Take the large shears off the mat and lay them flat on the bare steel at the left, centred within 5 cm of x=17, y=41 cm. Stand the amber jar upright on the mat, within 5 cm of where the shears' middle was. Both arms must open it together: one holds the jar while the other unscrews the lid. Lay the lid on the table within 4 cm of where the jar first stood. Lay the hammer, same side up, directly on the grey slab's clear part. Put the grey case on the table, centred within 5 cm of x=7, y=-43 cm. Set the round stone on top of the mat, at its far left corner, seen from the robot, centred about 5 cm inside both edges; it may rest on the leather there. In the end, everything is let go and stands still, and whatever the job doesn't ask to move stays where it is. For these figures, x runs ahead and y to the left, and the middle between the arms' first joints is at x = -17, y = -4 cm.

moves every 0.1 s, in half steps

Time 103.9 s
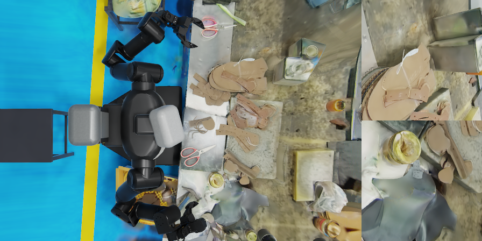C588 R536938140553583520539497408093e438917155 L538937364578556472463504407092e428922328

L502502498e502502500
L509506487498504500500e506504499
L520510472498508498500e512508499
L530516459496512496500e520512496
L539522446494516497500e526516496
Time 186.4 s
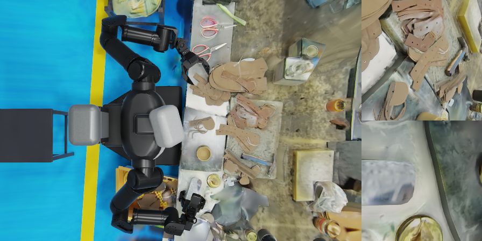C588 R526986156515591539594499467093e434908147 L537953310549552430418500442092e422894359

R526498482489488491500e516506495
R539498470485484487500e521508492
R549496467482476484500e529508491
R555496461478472482500e533510489
R558494457474470482500e537508489
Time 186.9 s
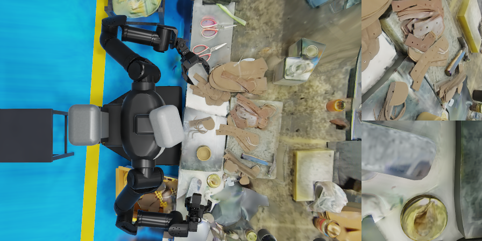C588 R536985147520594527598482489093e440909145 L537953310549552430418500442092e422894359

R558492457472466482500e541508488
R558490457472462482500e543508488
R554492453470460485500e547506486
R548492451469460489500e549502486
R540494452469458493500e549500486
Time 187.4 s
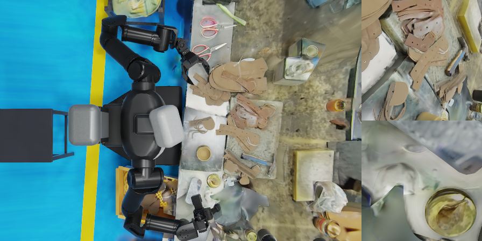C588 R549984136525596509591473532093e451911142 L537953310549552430418500442092e422894359

R532494453472458497500e549500486
R524496452474462500500e547498488
R518496452476464502500e545494488
R510498453476466504500e541492488
R502498454478470506500e537492489
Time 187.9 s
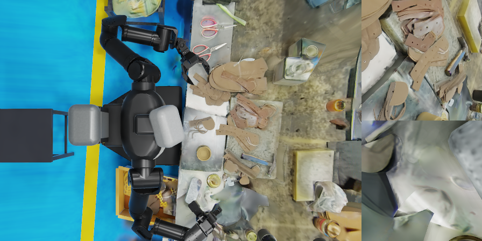C588 R552983123522597495573487567093e462910139 L537953310549552430418500442092e422894359

R496498458483474510500e533492491
R495496462487478509500e531492491
R495496468489482507500e524494494
R494496476490488505500e516494495
R497496486496494502500e510496497
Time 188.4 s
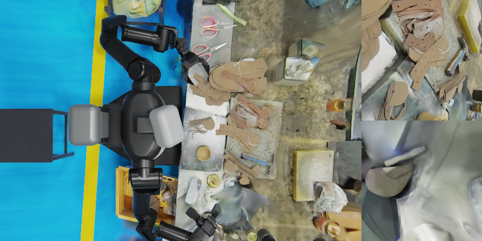C588 R549983116517598488562499579093e467908137 L537953310549552430418500442092e422894359

R501498494e508498497
R504498496
hold
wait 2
R502506498498500500493
R500510498498500500493
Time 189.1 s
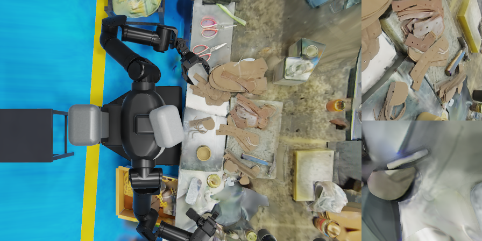C588 R550983114517598487561500579090e468908137 L537953310549552430418500442092e422894359

R500520502502500502487
R498526502502500502490e499492494
R498528502500498500487e497492494
R494528499498498502491
R494530503500498502488
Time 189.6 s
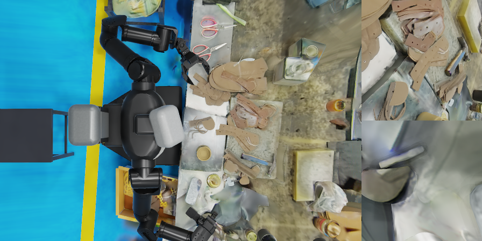C588 R550990114517598487561500580073e468907137 L537953310549552430418500442092e422894359

R498528502500498500492
R498528502500500500495
R498528502
R498526504
R500524504
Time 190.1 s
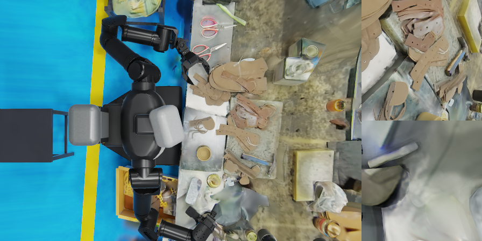C588 R549996114517598487560500580067e469908137 L537953310549552430418500442092e422894359

R500516504
R498510502
R500506502
R500504502
R500502504500500500460
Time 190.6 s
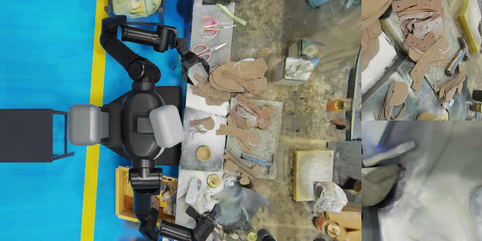C588 R549998114517598487560500580063e469909138 L537953310549552430418500442092e422894359

R500502502500500500460
R500502502500500500460
R498502502500500500460
R498502502500500500460
R498502502500500500460
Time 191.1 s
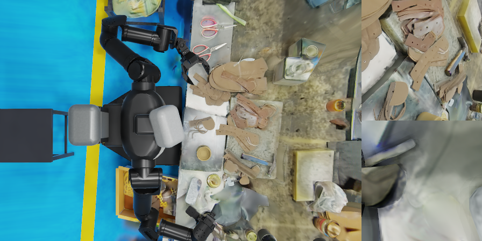C588 R550998114517598487560500580043e469909138 L537953310549552430418500442092e422894359

R498496502
R498490502
R500480500
R504472498
R504468496
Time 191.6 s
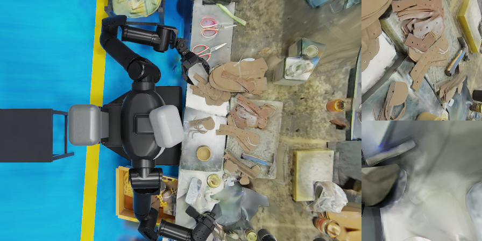C588 R549994115516598487561500580043e468909137 L537953310549552430418500442092e422894359

R501468494
R501468494
R502468496
R502474496e497484486
R502480496e497482486
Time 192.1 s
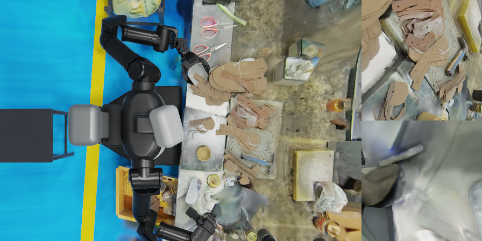C588 R550988115517598487561500579043e467907136 L537953310549552430418500442092e422894359

R500490496
R500496498
hold
R500496498
R500496498
R502496498
R502498496
hold
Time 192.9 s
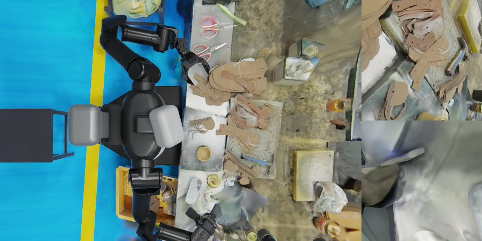C588 R549987115517598487560500580043e468906135 L537953310549552430418500442092e422894359

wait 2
R509498509500498500490e506500499
R532496539502494498490e516506505
R560492583502488496490e529512511
R580484627501482494490e542518518
R589474661501478494490e552520523
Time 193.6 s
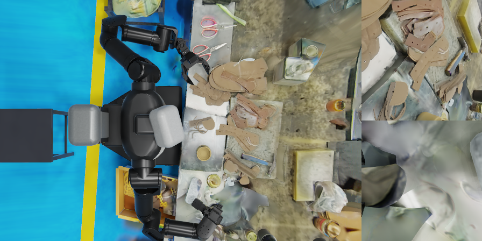C588 R562984133520597488554499584043e474908137 L537953310549552430418500442092e422894359

R585464685503474494490e563518526
R572454698503472494490e567514528
R550450698502470496490e567508528
R525448686500470500490e567504528
R505450662498472500490e561500527
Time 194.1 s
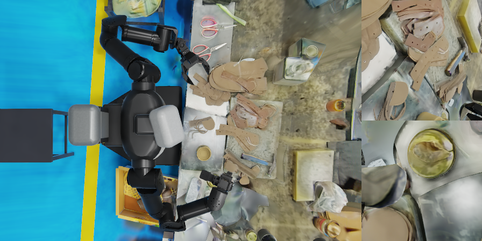C588 R574972179524597494534497594043e489910144 L537953310549552430418500442092e422894359

R494456633496476500490e552498521
R487466598496480502490e540496518
R489480559498486500490e525496512
R496492524e511498505
R499498508
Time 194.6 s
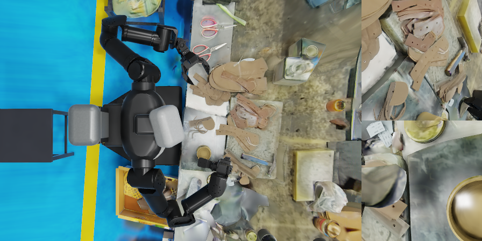C588 R572967196524597495523500597043e497910147 L537953310549552430418500442092e422894359

hold
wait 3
R501504512502500502490e505502506
R500514540504502504490e516508519
R497528577505504508490e527514536
R492538611507504507490e537518551
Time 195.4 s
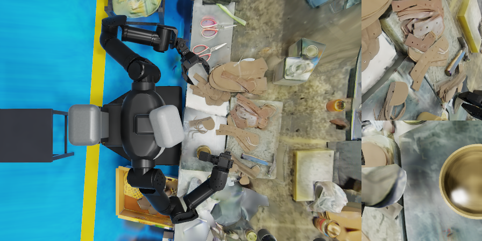C588 R572970207521598497526497597043e501912152 L537953310549552430418500442092e422894359

R488540630505502508490e544518562
R481538640503500508490e551514572
R479534643e553508575
R478528633496496500490e549502576
R478524614494496499490e545498572
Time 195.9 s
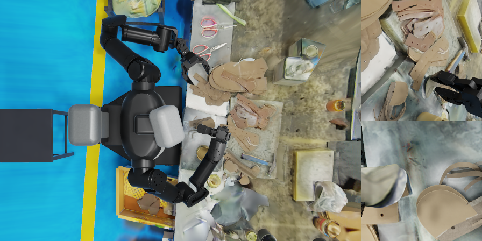C588 R567979242517599498527498596043e512915170 L537953310549552430418500442092e422894359

R482516592494496497490e538494561
R486512566493496495490e526492546
R493508537495498494490e516494527
R497504512e507498509
hold
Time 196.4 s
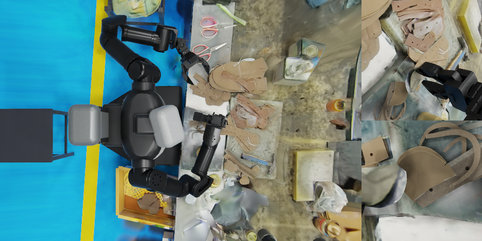C588 R565981253520598495526500597043e517913179 L537953310549552430418500442092e422894359

hold
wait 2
R500506500
R500510500
R500518500
R498524502e510490497
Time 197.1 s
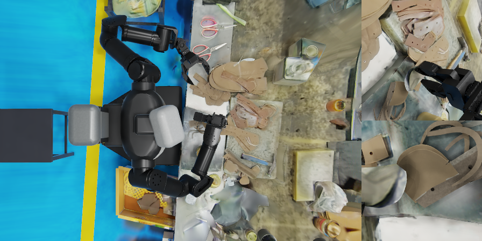C588 R565983254521598495526500597043e517913179 L537953310549552430418500442092e422894359

R494518501e512488497
R500514496
R502516498
R500516498
R498510500
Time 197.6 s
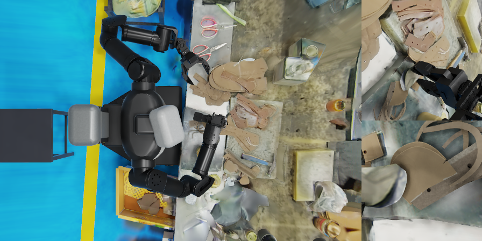C588 R566986253521598494526500597043e519912179 L537953310549552430418500442092e422894359

R496506500e508492497
R496506500e508492497
R496504500500498502525
R496504500500498502525
R496504498500500502522
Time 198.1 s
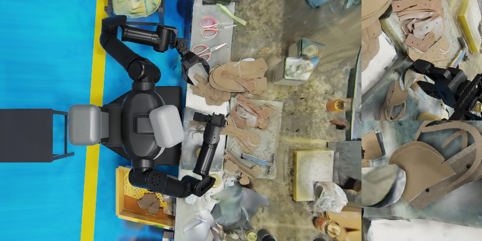C588 R565987254520598495526500597060e520911179 L537953310549552430418500442092e422894359

R498502498500500500509
hold
hold
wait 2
R498494500
R500488500
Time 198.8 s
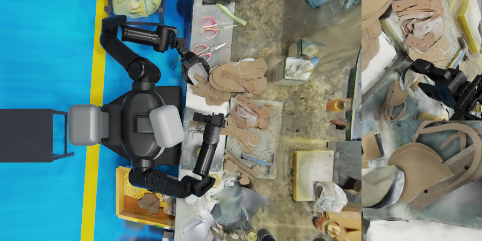C588 R565987253520598495525500597065e520911178 L537953310549552430418500442092e422894359

R502480500500500500510
R506470499500502500510
R506466501502502498525
R506466501502500498520e519476490
R506474499500500500514e521472492
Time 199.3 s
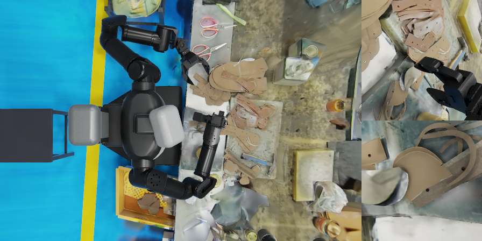C588 R564981254519598495526500597089e521909177 L537953310549552430418500442092e422894359

R510478499498500498506
R504488500
R502494502
hold
hold
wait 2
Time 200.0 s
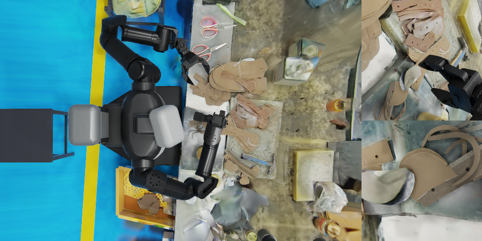C588 R565979253520598494526500597092e523907176 L537953310549552430418500442092e422894359

hold
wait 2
R502498482500502502500e497498486
R510492435503512510500e490492453
R521478376504524518500e478480414
R529458333504532520500e466468387
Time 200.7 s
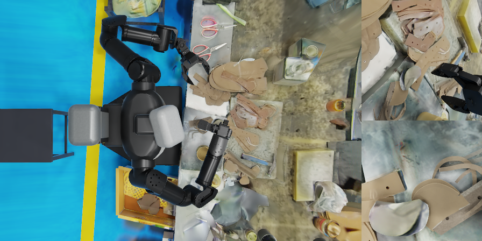C588 R567975236509599494536502593092e520903165 L537953310549552430418500442092e422894359

R525434315507534515500e453454376
R519418315509532511500e443444377
R511412332507526507500e440440395
R504420371504520504500e449448420
R501446422504512500500e466466453
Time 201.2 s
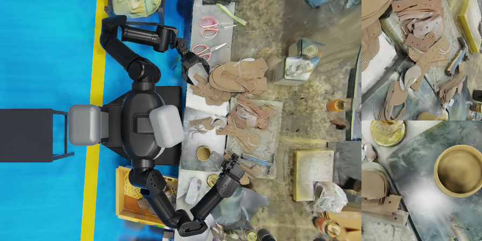C588 R570956197500600500556501583092e508891140 L537953310549552430418500442092e422894359

R499478470e484486479
R497498494
hold
hold
hold
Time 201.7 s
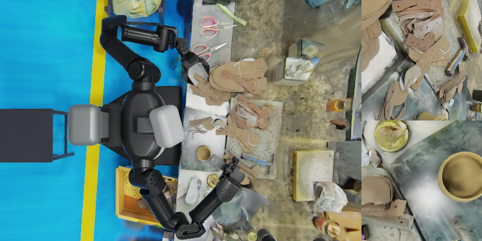C588 R569954195500600500557500582092e506889137 L537953310549552430418500442092e422894359

hold
hold
hold
hold
hold
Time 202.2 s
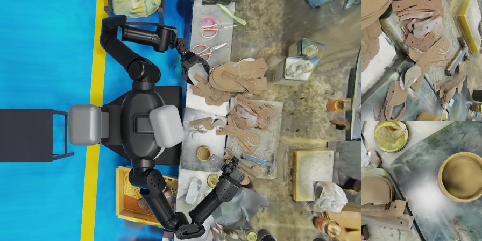C588 R569955194500600500557500582092e506889137 L537953310549552430418500442092e422894359

hold
hold
hold
hold
hold
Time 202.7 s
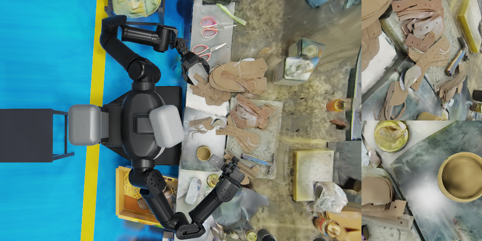C588 R569955194500600500557500582092e506889137 L537953310549552430418500442092e422894359

done
